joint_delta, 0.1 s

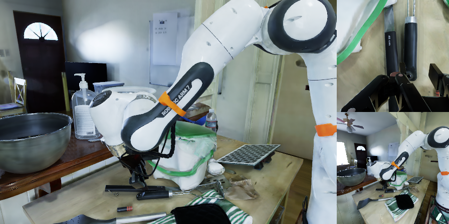R joints 20 16 10 -118 -28 118 5, 493 186 87, -1 -42 -91, -66 68 -31, 40. Camera 7 617 518, 64 -72 -27, -74 -67 2

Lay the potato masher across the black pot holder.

R492511493475487535507499
